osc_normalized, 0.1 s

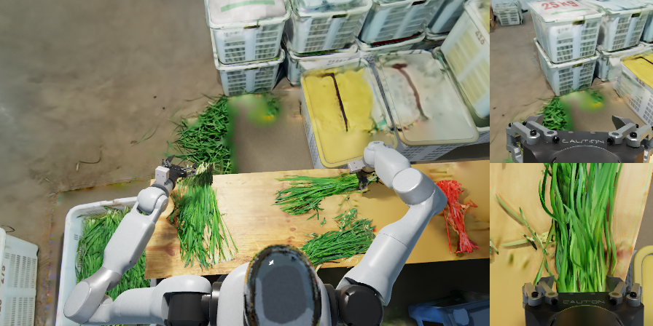R 522 -426 7, -1 0 -100, 97 23 -1, 79. L 550 334 202, 81 -21 -55, -26 -97 -2, 101. Camera 22 51 1371, 40 3 -92, 2 -100 -2

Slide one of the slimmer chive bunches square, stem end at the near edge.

[-0.041, -0.078, -0.004, 0.003, 0.000, -0.067, 0.26, 0.000, 0.000, 0.000, 0.000, 0.000, 0.000, -1.00]
